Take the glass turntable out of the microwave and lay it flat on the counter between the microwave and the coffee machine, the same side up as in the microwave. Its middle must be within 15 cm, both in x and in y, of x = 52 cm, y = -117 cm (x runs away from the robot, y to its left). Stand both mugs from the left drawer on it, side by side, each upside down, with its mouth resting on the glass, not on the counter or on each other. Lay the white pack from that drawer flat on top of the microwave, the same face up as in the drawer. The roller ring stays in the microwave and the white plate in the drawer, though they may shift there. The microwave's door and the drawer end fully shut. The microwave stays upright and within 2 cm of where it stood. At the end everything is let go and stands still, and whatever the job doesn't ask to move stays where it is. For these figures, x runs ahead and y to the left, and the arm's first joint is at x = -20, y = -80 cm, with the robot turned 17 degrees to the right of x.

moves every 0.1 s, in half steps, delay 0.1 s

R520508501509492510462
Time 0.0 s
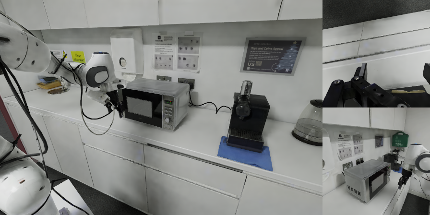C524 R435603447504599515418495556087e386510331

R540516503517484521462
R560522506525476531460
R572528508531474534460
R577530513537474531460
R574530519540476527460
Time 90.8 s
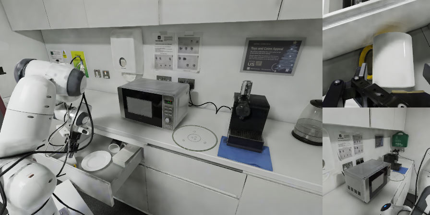C524 R349671445463585463428500570087e404533389

R521524534505502495500
R519522530
R513516520
R506510511
R501502504
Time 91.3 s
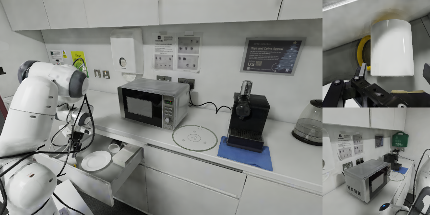C524 R351674449465587465429500571087e404535391

hold
R498496498
R500496498
R501496496
R503496496
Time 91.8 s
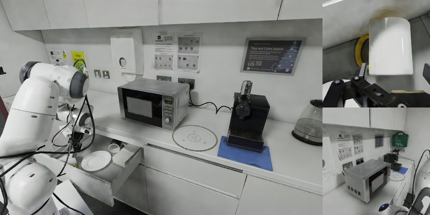C524 R351675449465587465429500570087e404536391

R503496496
R503496496
R503496496
R503496496
R495508491
R489520484
R485530479
R480538476
R479542478
R481544483
R484544485
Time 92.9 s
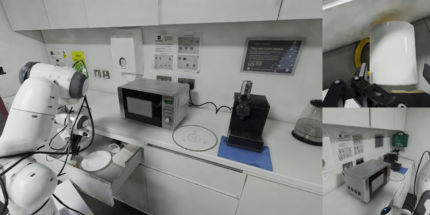C524 R348679446466587465429500570087e403536392

R488540488
R490536490
R491528492
R491526494
R491526494
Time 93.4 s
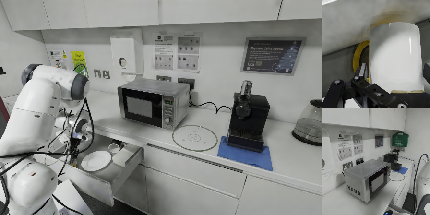C524 R347683444465587465429500570087e403538394

R491528492
R491528492
R493526493
R495520495
R496516497
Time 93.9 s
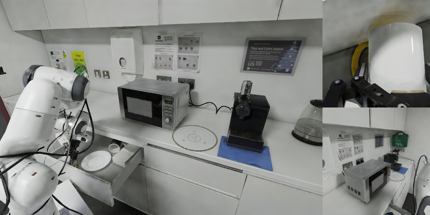C524 R346685444465587465429500570087e403539395

R496514497
R496514497
R496514497
R496512497
R498510500
R498506500
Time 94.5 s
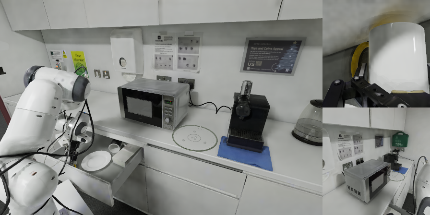C524 R346686443465587465429500570087e403540396

hold
R499498504
R499496504
R499496504
R499498504
hold
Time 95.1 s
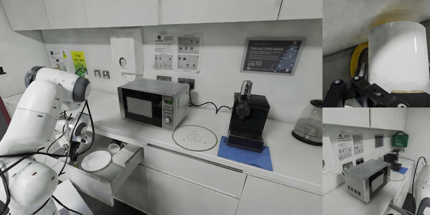C524 R345687443465587465429500571087e403541396

hold
hold
hold
R500498498498498500460
R500498498498498500460
R500498498498498500460
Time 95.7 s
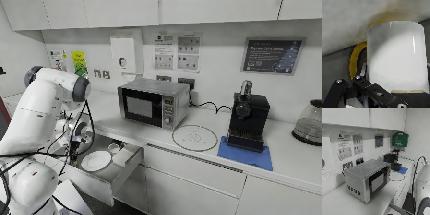C524 R345687444465587465429500570081e403541396

R500498498498500500460
R500498498498500502460
R500498498498500502460
hold
hold
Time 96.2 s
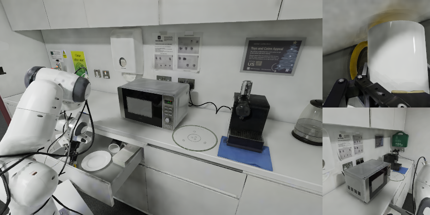C524 R345687443465587464429500570081e403541396

hold
hold
R504474503
R507450507
R516416515
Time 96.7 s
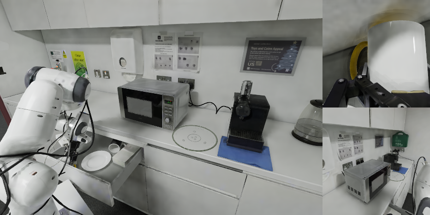C524 R346686443465586463429501570081e403540395

R523388518
R533354522
R539334521
R554332519508500503490
R564338515511500506490
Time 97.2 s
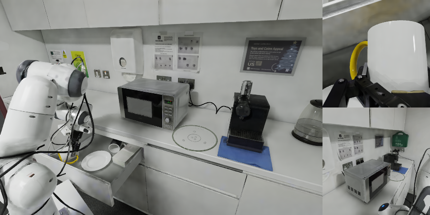C524 R352666449466586463429502570081e404531387

R586360507520498512490
R603378501526498517490
R605406491529498519490
R598426484528498517490
R589440481528498515490
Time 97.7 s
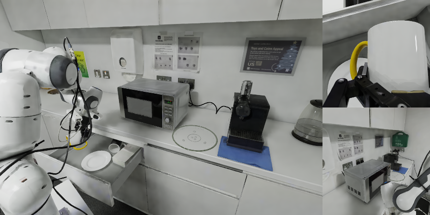C524 R371645453459587473428487569081e404521372

R560454482522498512490
R558454483523498510490
R563452488525498510490
R573448490526498513490
R563454490523500510490
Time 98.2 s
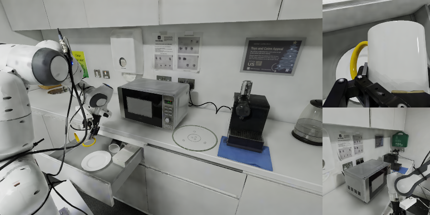C524 R384639452453586483429474565081e404516364

R568452491525500508490
R568452491527498507490
R576448493529498507490
R562454492525500506490
R564452493526500504490
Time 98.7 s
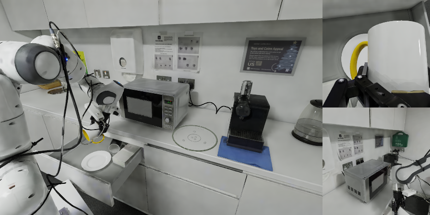C524 R399632453449585493429462560081e403514358

R566452493528500505490
R574448494532500503490
R562454494528500503490
R566454493528500503490
R568454493528500503490
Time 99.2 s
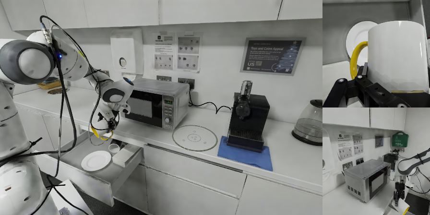C524 R412625453447584504430453553081e403513354

R576452495532500501490
R563458497528500501490
R568460495529500499490
R572464492531500497490
R583462492533500496490
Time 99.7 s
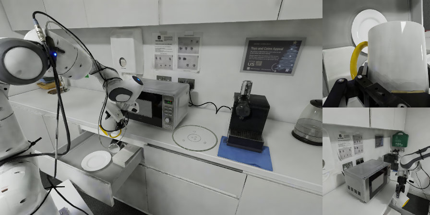C524 R425621451446583515429446545081e403512351

R566468491529502497490
R571472488529502495490
R573474486530502493490
R582476482534502492490
R569478485530502491490
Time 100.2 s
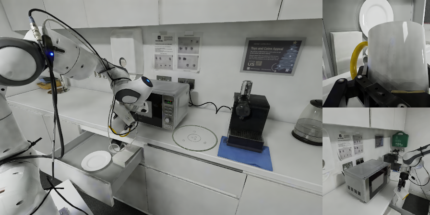C524 R440618449448581526428442537081e404512349

R574480482530502491490
R578480483530502489490
R589480481533504487490
R573482486528504489490
R579484487531504487490
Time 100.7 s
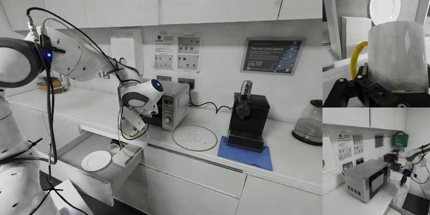C524 R454616444451579538425440528081e406512347

R583484488533504487490
R595484488535504486490
R583488492529504487490
R588490493527504484490
R594488496529504483490
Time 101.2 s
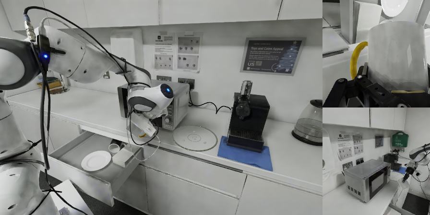C524 R467614439455575549422441519081e409512346

R604486495532504481490
R592488497527506484490
R596490496525506482490
R600488497528506478490
R610486496529506474490
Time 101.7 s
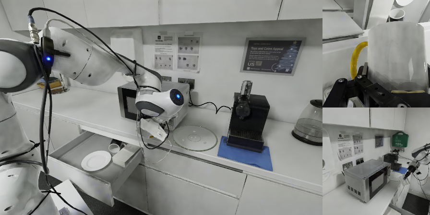C524 R481613436461571559417445511081e413513345

R594488498524506478490
R599490505524506478490
R603492513524506476490
R614492519525508472490
R595494516520508477490
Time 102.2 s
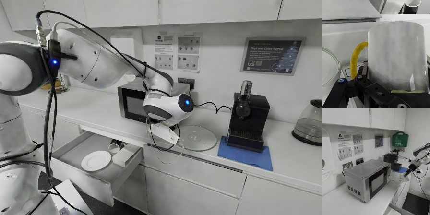C524 R496612435470567568411454506081e418515346

R595496524518508477490
R600498531518508475490
R613496539519508473490
R596498535516508476490
R599498537514508476490
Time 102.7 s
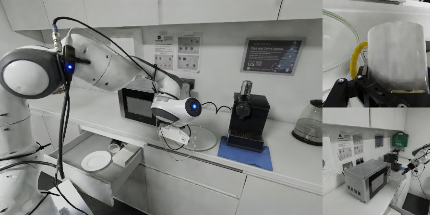C524 R509612439479564573407464504081e425518348

R605498538517508474490
R614496544517508470490
R599496539517508474490
R600498541517508474490
R604498542517510472490
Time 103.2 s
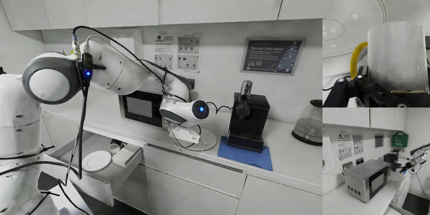C524 R523613445487561578403475503081e433522352

R614496546517510470490
R597496539514510476490
R601496539514510476490
R607496540517510474490
R616496544517510470490
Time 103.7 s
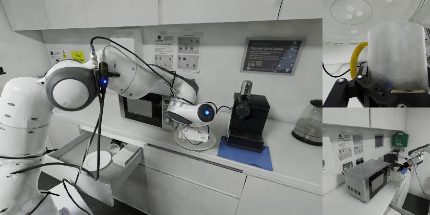C524 R537614451496557582401487504081e440529355

R600496535515510474490
R591508536514508480490
R583514536511508484490
R579516538511508486490
R568510530508510487490
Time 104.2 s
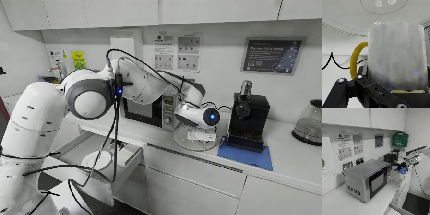C524 R548617457501553585400495504081e447536358

R558510528508510489490
R553508525508508489490
R547506522508508491490
R543506520506508491490
R541504519506510491490
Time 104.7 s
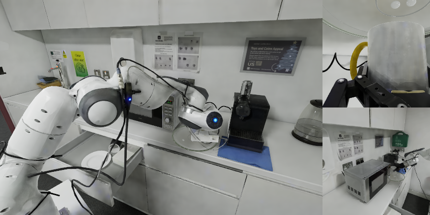C524 R553621460502552585400496504081e452542360

R540504517506510491490
R537502519505508493490
R538502517505508493490
R536498514505508493490
R533496510505508493490
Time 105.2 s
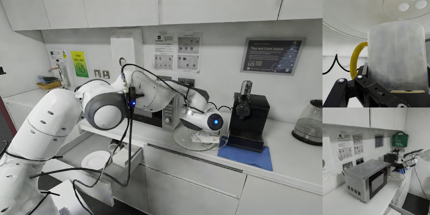C524 R555624463502552586400497504081e454545362

R529492507503508492490
R528490505503508492490
R526488504503508492490
R526488504503508492490
R522490504503508494490
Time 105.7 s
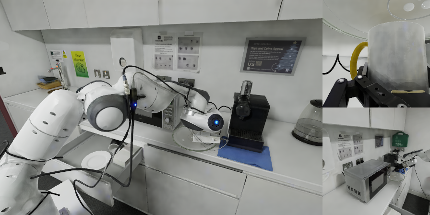C524 R556623463504551586400498506081e454546362

R514494502503506496490
R508498501
hold
hold
hold
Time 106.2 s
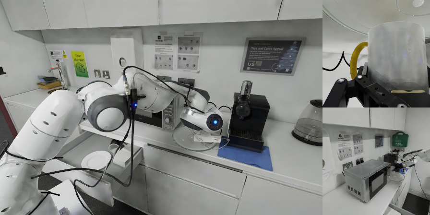C524 R558623464507550586400500508081e454546362

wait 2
R498510500
R498518500
R498522498
R498524498
R500524498
R500518498
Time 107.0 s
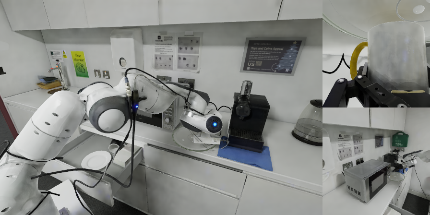C524 R558626464507550586400500508081e455547363

R500518498
R500516500
R500510500
R500506498
R500504498
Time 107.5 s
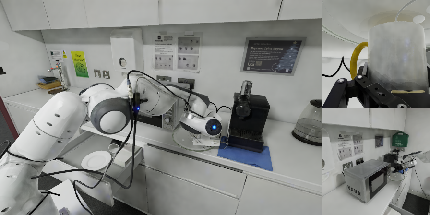C524 R558629464507550586400500508081e456549363

R500504498
R500504498
R500504498
R500504498
R500504498
R500504498
R500504498
R500504498
